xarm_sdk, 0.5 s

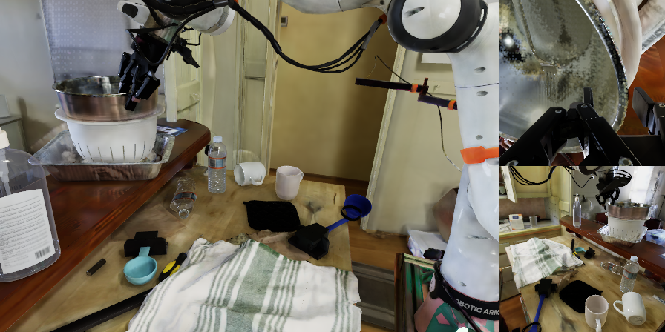R 771 43 366, 42 21 -88, -86 40 -32, 41. Camera 218 630 539, 34 -85 -39, -92 -39 5
arm.set_servo_cartesian([771.4, 43.3, 366.4, -160.0, 20.2, -107.7])
arm.set_gripper_position(415)

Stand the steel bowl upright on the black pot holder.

arm.set_servo_cartesian([768.4, 43.1, 365.3, -160.2, 19.8, -107.6])
arm.set_gripper_position(3)
